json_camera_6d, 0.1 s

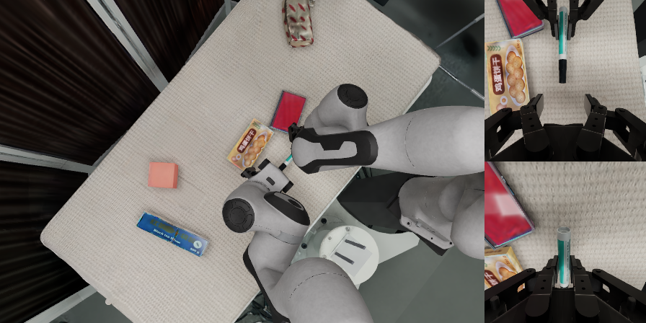R 163 -32 1145, -22 33 92, 72 69 -8, 15. L 73 59 1090, 25 -14 96, 72 69 -8, 55. Camera 1190, 0 -10 -99
{"right": {"position": [0.163, -0.032, 1.145], "rotation": [0.657, -0.642, 0.395, 0.720, 0.690, -0.077], "gripper": 0.015}, "left": {"position": [0.073, 0.059, 1.090], "rotation": [0.647, -0.712, -0.274, 0.721, 0.687, -0.083], "gripper": 0.055}}

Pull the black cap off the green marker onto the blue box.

{"right": {"position": [0.151, -0.026, 1.124], "rotation": [0.648, -0.637, 0.419, 0.725, 0.685, -0.080], "gripper": 0.000}, "left": {"position": [0.077, 0.044, 1.100], "rotation": [0.632, -0.724, -0.276, 0.738, 0.671, -0.073], "gripper": 0.055}}
